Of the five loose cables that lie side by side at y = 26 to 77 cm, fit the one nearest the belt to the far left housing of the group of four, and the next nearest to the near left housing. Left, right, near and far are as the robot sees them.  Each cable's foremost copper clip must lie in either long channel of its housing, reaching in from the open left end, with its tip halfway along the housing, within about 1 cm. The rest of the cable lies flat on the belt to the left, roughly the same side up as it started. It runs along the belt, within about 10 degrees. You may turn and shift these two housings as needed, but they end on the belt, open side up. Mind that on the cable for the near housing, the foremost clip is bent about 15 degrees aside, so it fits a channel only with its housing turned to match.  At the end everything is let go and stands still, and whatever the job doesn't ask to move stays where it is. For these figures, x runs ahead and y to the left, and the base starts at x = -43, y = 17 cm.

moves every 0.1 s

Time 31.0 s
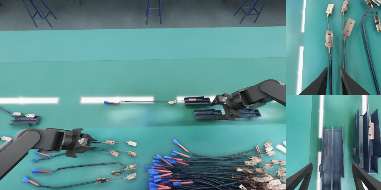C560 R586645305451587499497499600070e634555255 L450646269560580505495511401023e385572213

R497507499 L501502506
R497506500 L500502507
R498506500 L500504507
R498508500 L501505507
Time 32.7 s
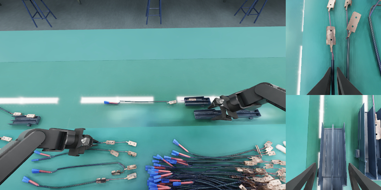C560 R585649305450587499497500600051e632558256 L450650270560580506495512401007e386573214

R500499500500500500483 L501498501500500500490
R500499500500500500495 L501498501
R500499500500500500495
R500499500500500500495
R500499500501501500505 L503485501
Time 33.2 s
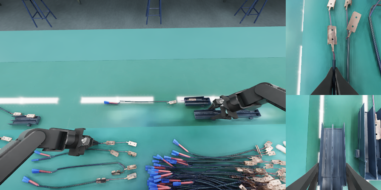C560 R585649305450587499497500600045e632558256 L450649270559580506495510401004e386573214

R500499500501502500500 L506472500
R500498499500502500500 L514463505503501499497
R501499498500503500500 L521461504503502499497
R501499498 L523465503502502499497
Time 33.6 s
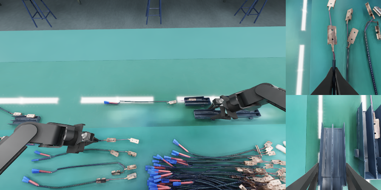C560 R585649305450587500500500600045e632558255 L454639271558581505497508400004e387574214

R500499498500502500500 L532475508501502498497
R500498499500503500500 L538484513
R500498498500503501500 L541487516501502498497
R500498498500502500500 L542491508498502498497
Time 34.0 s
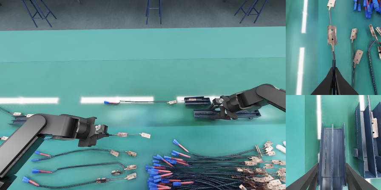C560 R585649305450587502503499600045e632558254 L467634276558581503496507400004e393582219

R500498498500503500500 L539496509498501499497
R500498498 L538497510
R500498498500502500500 L536500510497501499497
R500498499500503500500 L535501510496500499497
